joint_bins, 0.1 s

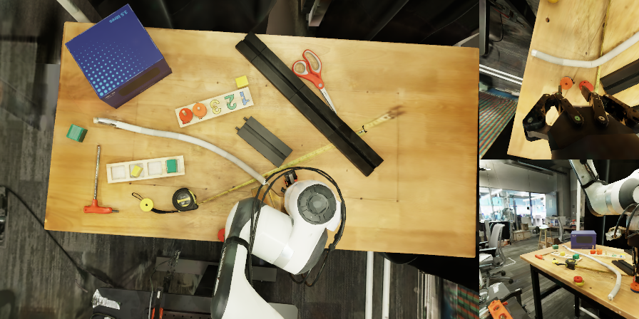R joints -15 18 -5 -125 -1 143 46, 527 -197 52, -1 -2 -100, 91 41 -2, 49. Camera 547 -51 1023, 6 1 -100, 12 -99 0

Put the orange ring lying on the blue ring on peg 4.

127 128 128 128 128 127 127 149
